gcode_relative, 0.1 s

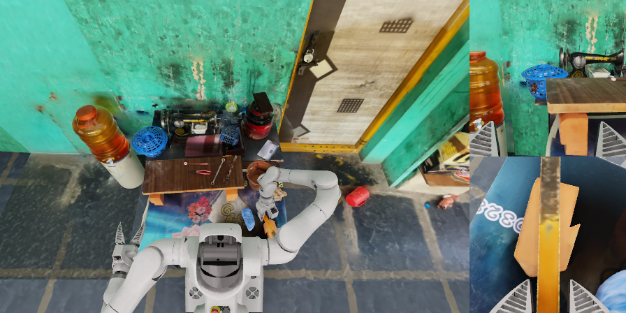R 285 -240 46, -20 -8 -98, -43 91 1, 39. L 203 467 197, 98 3 -21, 3 -100 0, 108. Camera -163 -19 1507, 51 -3 -86, -1 -100 3

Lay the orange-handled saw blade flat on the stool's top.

T1 G91 G1 X0.0 Y0.0 Z0.0 A0.0 B0.0 C0.0 S0.0
T2 G91 G1 X0.0 Y0.0 Z0.0 A0.0 B0.0 C0.0 S110.1
